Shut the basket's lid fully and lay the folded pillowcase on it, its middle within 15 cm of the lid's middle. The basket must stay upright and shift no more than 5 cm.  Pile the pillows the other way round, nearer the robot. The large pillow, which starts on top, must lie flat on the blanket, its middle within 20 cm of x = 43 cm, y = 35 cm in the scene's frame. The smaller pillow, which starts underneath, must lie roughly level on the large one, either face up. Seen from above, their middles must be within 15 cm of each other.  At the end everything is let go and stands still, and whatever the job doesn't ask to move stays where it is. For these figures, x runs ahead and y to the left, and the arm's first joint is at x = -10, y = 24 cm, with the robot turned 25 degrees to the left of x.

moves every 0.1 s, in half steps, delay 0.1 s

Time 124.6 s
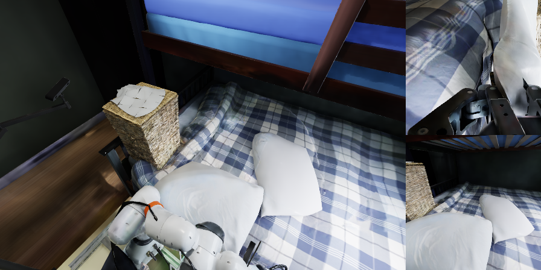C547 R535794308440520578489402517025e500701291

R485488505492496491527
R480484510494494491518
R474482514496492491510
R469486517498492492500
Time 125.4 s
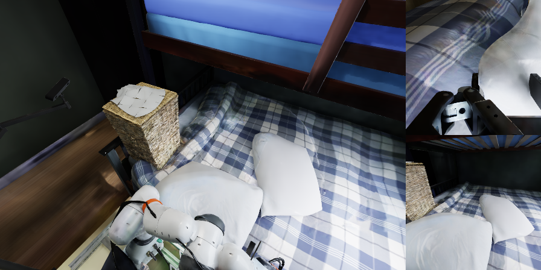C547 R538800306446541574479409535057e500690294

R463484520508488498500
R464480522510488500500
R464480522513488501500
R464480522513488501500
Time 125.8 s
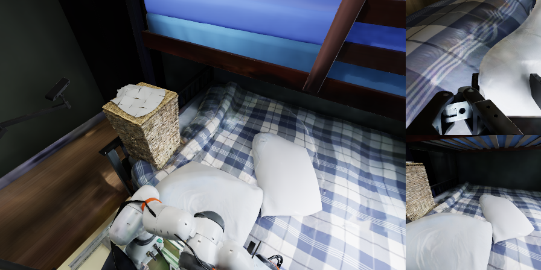C547 R538801305448545573477411539057e500687295

R464480522513488501500
R465480519513488501500
R471482516511490504500
R480486510507492503500
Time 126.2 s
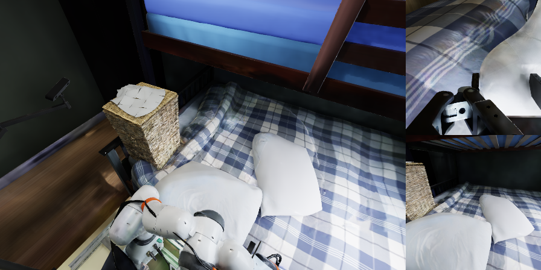C547 R536800307446543573476410535057e500686296

R489490504505496503500
R494492501
R496494501
hold
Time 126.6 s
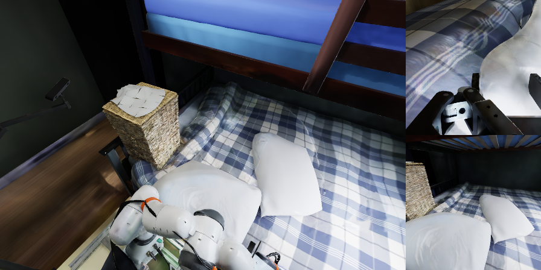C547 R533799308444540572476409533057e500685296

R504498499
R506498499
R506500499
R506500499
R506500499
R506500499
R506500499
R505500497
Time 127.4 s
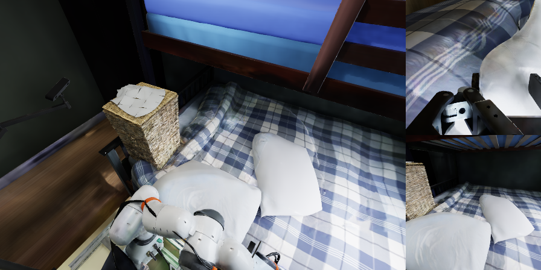C547 R533799308443540572476408532057e500685296

R504500497
R504500497
R501502496
R501502496
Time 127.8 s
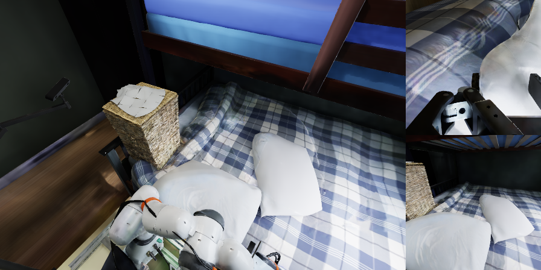C547 R534798309443540572476408531057e499685296

R501504496
R501504496
R519502474495500497500
R535502452493500495500
R549498433491500494500
R558498423488500492500
R554486424484498491500
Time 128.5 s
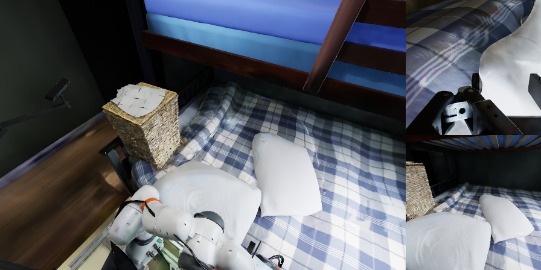C547 R538797303445542572473409533057e499686295

R549476431479498488500
R540452445472494483500
R532426459467492478500
R526398470460490474500
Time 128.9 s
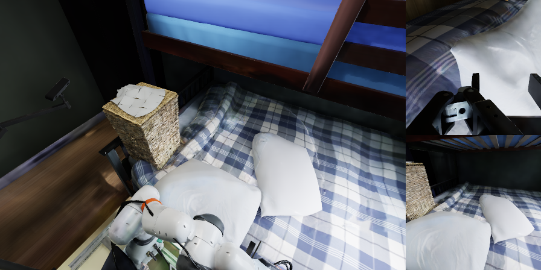C547 R545791294447551568467414539057e498685294

R519378482455488469500
R520370496454486467500
R520368506454486467500
R534378517455486469500
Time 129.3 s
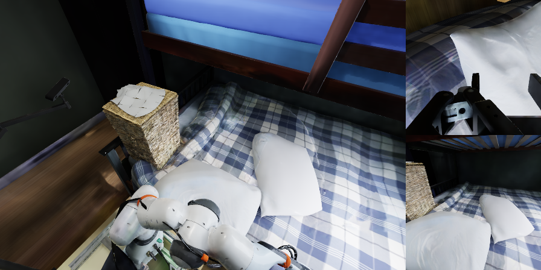C547 R552773289452570553453428551057e493667301

R548388525455486470500
R564402534456486472500
R578412539454486473500
R589424547453486471500
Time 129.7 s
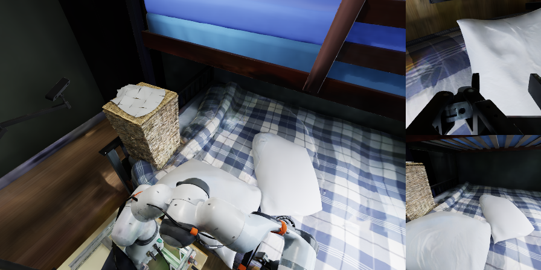C547 R561753293459585534440447560057e486652311

R597432554453484469500
R593446554459486472500
R587458554464488473500
R583468548468490474500
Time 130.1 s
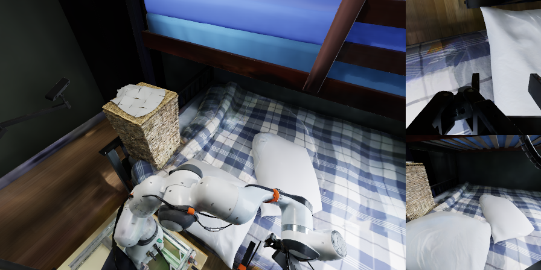C547 R574741302468594512430468564057e483646320

R563484530478494480500
R562488534479494480500
R565488540479492480500
R576484552477490476500
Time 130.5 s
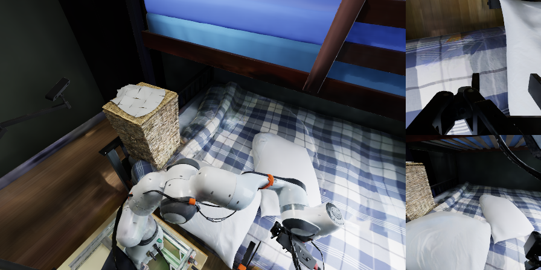C547 R583737308476597500425482564057e482645326

R563488548481492479500
R565492556481492479500
R567496560483490479500
R573498567481490477500
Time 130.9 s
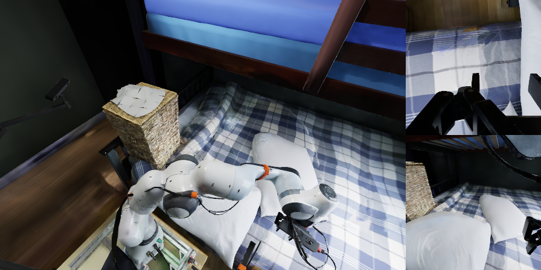C547 R591734315485598490421494562057e482646330

R563502556486492480500
R564506562486490480500
R567510568485490479500
R575512574485488477500
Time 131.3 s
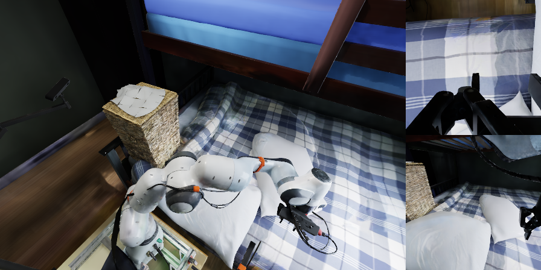C547 R597732324493598483419504558057e483646334

R562512565488490480500
R559514569490490482500
R560516573490490480500
R564518583489488478500
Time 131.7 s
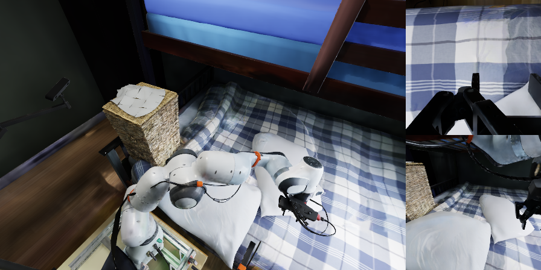C547 R604733333501597477417514554057e484648338

R555516570490490482500
R551520577492488483500
R552522581492488481500
R555524591492486479500
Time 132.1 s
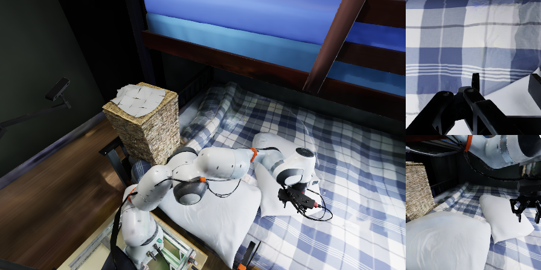C547 R609734343509596473416522550057e485650342

R546522576492488483500
R544524583494488483500
R544526587494486483500
R546526595494486481500
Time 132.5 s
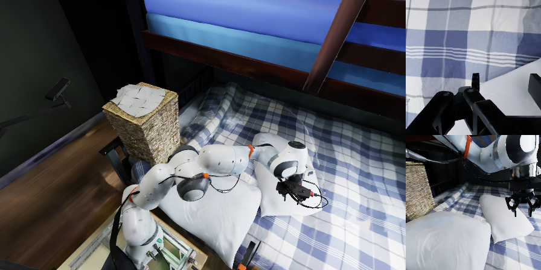C547 R613736354516594471415528545057e487652346

R539524580494488483500
R536526584496488482500
R535528589496486482500
R536532597496484482500
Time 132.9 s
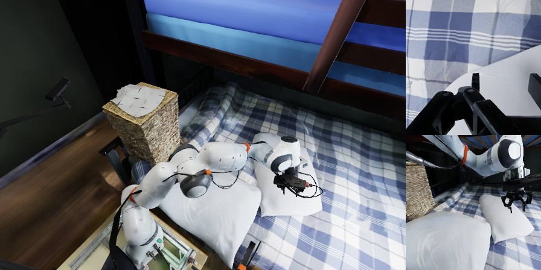C547 R616739365523592470415534540057e488655350

R531528581497486484500
R528530586499486484500
R527530590499486484500
R525532599498484482500
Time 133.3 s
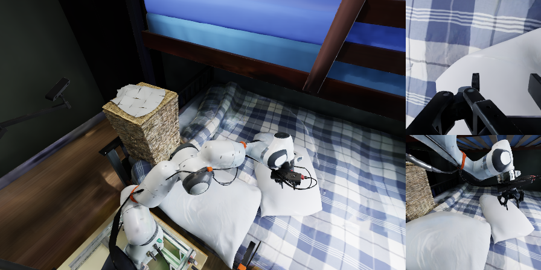C547 R618742376529591470415539535057e488658354

R521528583499486486500
R518532588499486486500
R517532591499484484500
R517536601499482484500
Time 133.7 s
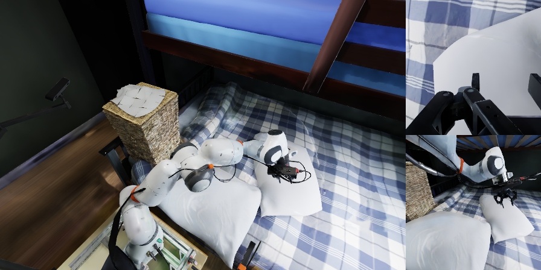C547 R619746387535589472415543531057e489660358

R513530585499486486500
R512532587499486486500
R510532590499484486500
R508536598501482484500
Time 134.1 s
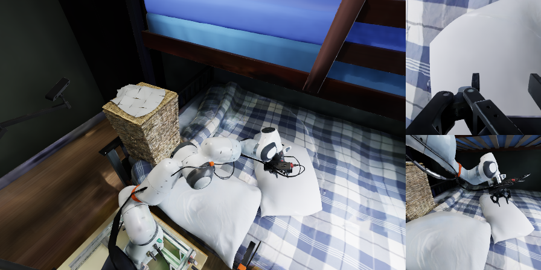C547 R619750398540588474415546526057e489663362

R507532584499486486500
R504534587501484485500
R502534589501484485500
R498536598501482485500
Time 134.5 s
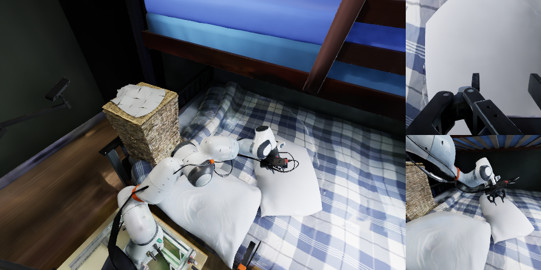C547 R618754409545586477416549522057e489666366

R499532582501484487500
R495534587501484487500
R494534589501484487500
R490538598501482485500
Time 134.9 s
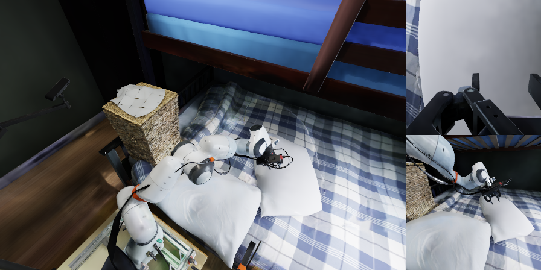C547 R616758420549585480416552518057e488669370

R493532583501484487500
R489534586501484487500
R486536589503482487500
R481538598503482487500
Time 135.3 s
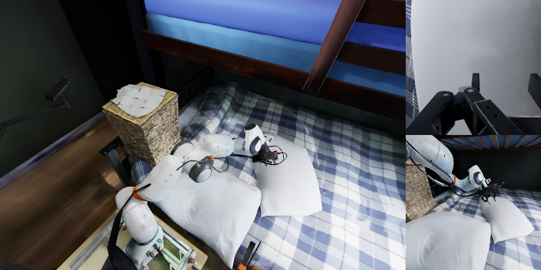C547 R613763430552584484417554513057e487672373

R484532581504484489500
R481534584504484489500
R479534586503482487500
R474538591503480487500
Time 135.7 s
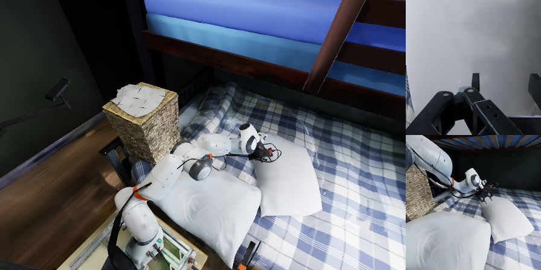C547 R609767440555583488417556510057e486675377

R478534580504482489500
R479532576502484491500
R483526567502486491500
R486522562504486489500
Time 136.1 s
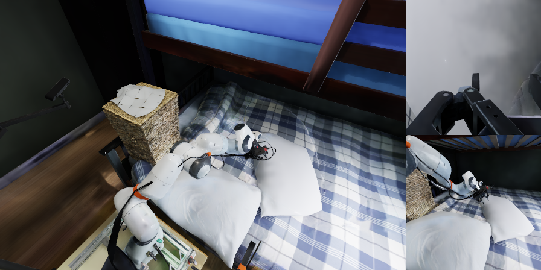C547 R605772449556582493418557506057e485678380

R487520558504488489500
R488518551502488491500
R491516547502490491500
R492514542502490491500
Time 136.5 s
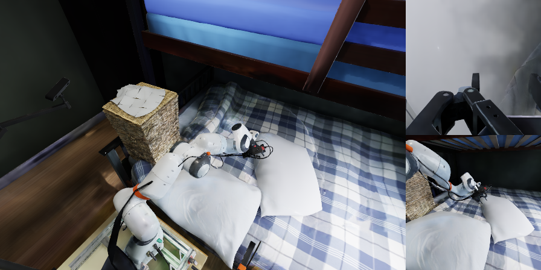C547 R603774454558581495419558504057e484680382

R492514542502490491500
R492514540502490491500
R492514540502490491500
R493512536502490491500
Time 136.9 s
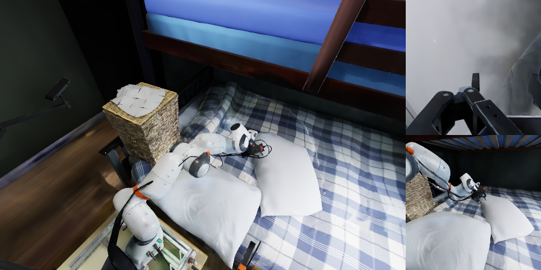C547 R602775457558581496419558503057e484682383

R496508531503490493500
R497506527501492494500
R499506525501492494500
R499506525501492494500
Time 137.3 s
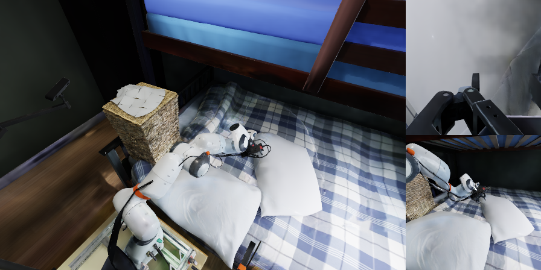C547 R602776458559581497419559503057e484682383

R499508523501492494500
R498508521501494494500
R499506515499496496500
R500502508
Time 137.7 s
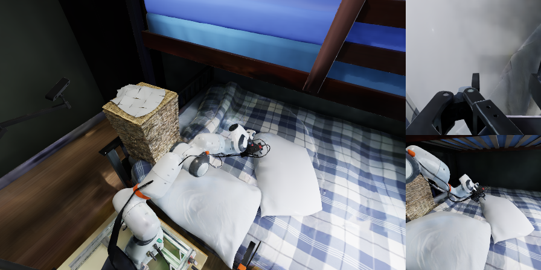C547 R601777461560580499420560501057e483683384

hold
R502496498
R501496496
hold
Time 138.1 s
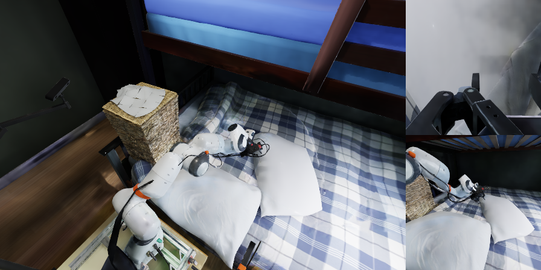C547 R601777462561579499421561500057e483684385

hold
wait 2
R497530496502496498500
R497558495500494492500
R496572493500492490500
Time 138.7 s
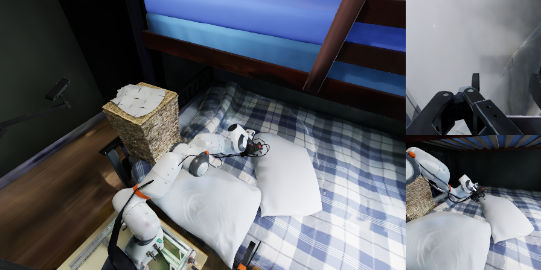C547 R602777462562578500422562500057e483685385

R496592491500492490500
R494598493500492488500
R495582495500492488500
R497570496500494490500
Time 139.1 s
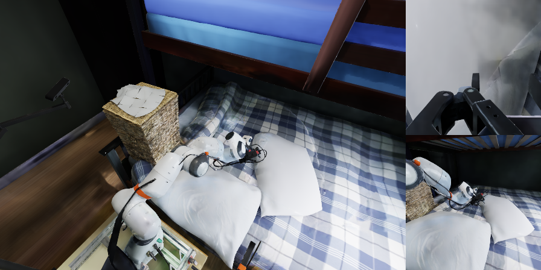C547 R602790461566575503425566497057e483691387

R500560500500496490500
R504548501500498492500
R507544505500498490500
R515534505502498489500
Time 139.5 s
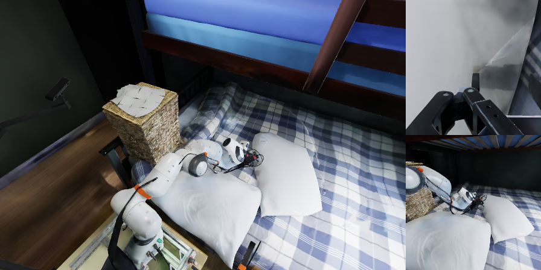C547 R600800459569573504428569496057e482698390

R523528503501498487500
R537516501501498484500
R547508499502498479500
R553500497501498475500
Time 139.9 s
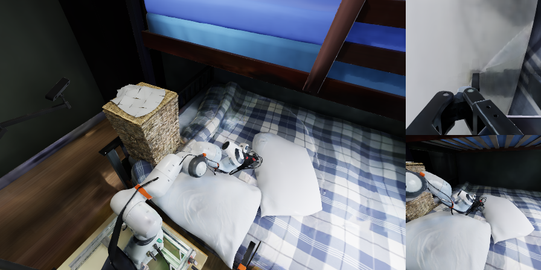C547 R603804459572569504431573496057e481704390

R549498500503498475500
R544500503501498477500
R531498504501498484500
R535494501501498484500
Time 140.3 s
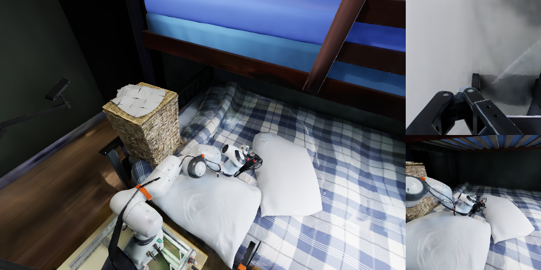C547 R608804458579562504438579496057e481710391

R538494496501498484500
R541492492500498482500
R545494489500498482500
R546492486500498482500
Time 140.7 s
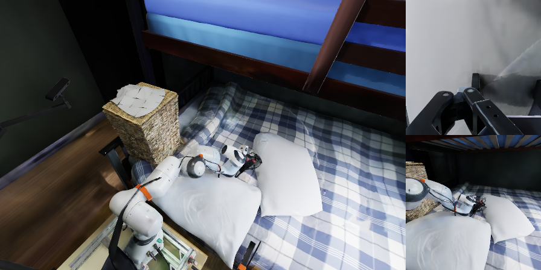C547 R609803459582558505443582497057e480713391

R544492487501498484500
R540494486499498486500
R536496484500498490500
R532498485500498492500e522520477
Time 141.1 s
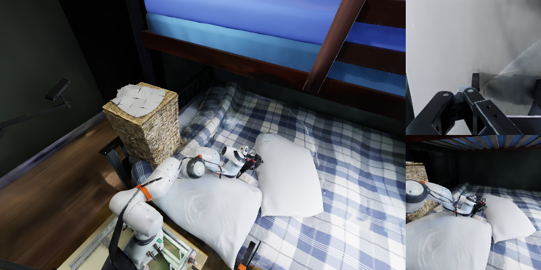C547 R612803459584554505446584497057e480716391

R529500484498500492500
R529500484501500494500
R529500482
R527500482
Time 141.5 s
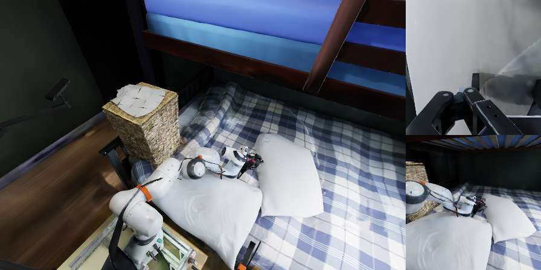C547 R612802460586551506449586497057e481717390

R521500483
R516500487
R510500488
R504500491
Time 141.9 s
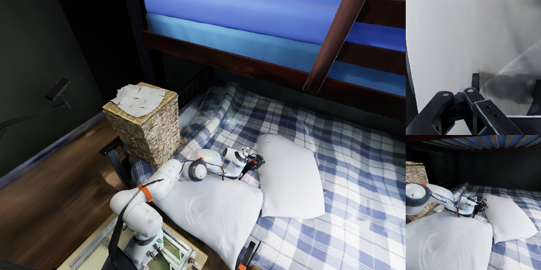C547 R615802458586550506450586497057e482719388

R501500494
R499500496
hold
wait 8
R498500498498502500460
